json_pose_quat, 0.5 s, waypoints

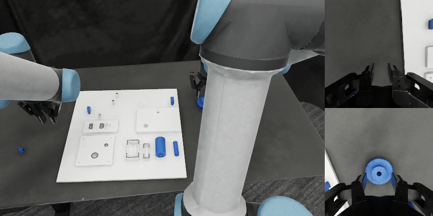R 529 -259 50, 0 0 -100, -36 -93 0, 46. L 485 290 61, 0 -1 -100, -22 -98 1, 26. Camera -130 2 726, 67 -10 -74, -15 -99 0
{"right": {"position": [0.529, -0.259, 0.050], "rotation": [0.000, -0.983, 0.182, -0.001], "gripper": 0.046}, "left": {"position": [0.485, 0.290, 0.061], "rotation": [0.003, 0.994, -0.108, 0.003], "gripper": 0.026}}

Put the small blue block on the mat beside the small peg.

{"left": {"position": [0.543, 0.165, 0.063], "rotation": [0.001, 1.000, -0.027, 0.001], "gripper": 0.027}}
